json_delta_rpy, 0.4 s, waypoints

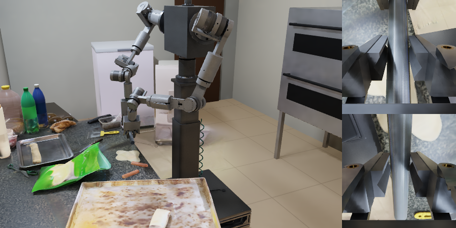R 393 -64 133, -3 -12 -99, 98 -19 0, 23. L 406 2 127, -13 -63 -77, -98 19 0, 23. Base. Camera 862 1677 890, -37 -86 -34, -92 39 0

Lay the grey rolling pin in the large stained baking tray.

{"right": {"position": {"x": 1.0, "y": -1.5, "z": -0.4}, "rotation": {"roll": -0.1, "pitch": -0.1, "yaw": -0.1}, "grip": 0.51}, "left": {"position": {"x": 0.0, "y": -0.2, "z": 0.2}, "grip": 0.00}}
